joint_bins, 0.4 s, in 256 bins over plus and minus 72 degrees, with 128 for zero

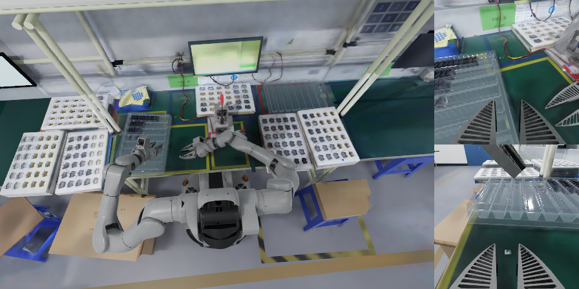R joints -50 -32 -61 -96 25 -23 41, 430 188 37, 1 85 -52, 100 -1 0, 35. L joints 114 46 -42 -142 -63 75 -4, 451 317 145, 67 -25 -70, -34 -94 0, 41. Camera -167 9 1290, 46 -3 -89, -8 -100 -1

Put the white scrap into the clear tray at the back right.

128 128 128 128 128 127 128 47 128 128 128 128 128 128 128 90
